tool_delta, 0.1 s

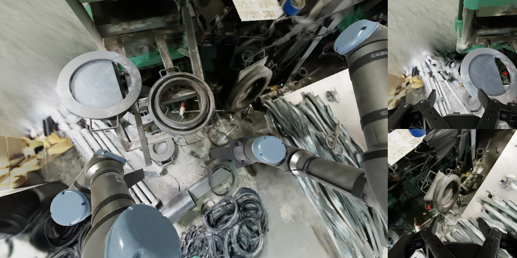R 670 468 422, 14 95 30, 86 3 -52, 87. L -507 354 173, -10 90 43, 97 -1 26, 88. Camera 759, 12 97 20, 99 -12 0

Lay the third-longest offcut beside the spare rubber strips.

R534583568489495533501
